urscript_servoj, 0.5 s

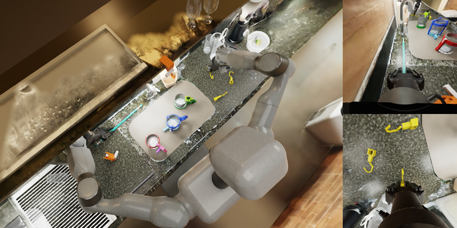R joints 67 39 -147 81 -29 31 -14, 516 -516 16, 23 -8 -97, 33 94 0, 23. L joints -28 -46 96 -51 -61 -14 61, 583 267 14, 7 -65 -76, -99 -11 0, 23. Camera 132 133 1272, 23 -18 -96, -62 -79 0
servoj([1.1612, 0.6851, -2.5611, 1.4086, -0.5007, 0.5498, -0.2412]) # right
rq_move(190) # right
servoj([-0.4875, -0.8065, 1.6769, -0.8836, -1.0583, -0.2384, 1.0700]) # left
rq_move(190) # left

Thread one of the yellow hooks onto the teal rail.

servoj([1.2037, 0.6864, -2.5726, 1.4325, -0.4900, 0.5632, -0.2631]) # right
rq_move(255) # right
servoj([-0.5160, -0.7805, 1.6817, -0.9401, -1.0467, -0.2157, 1.0551]) # left
rq_move(255) # left
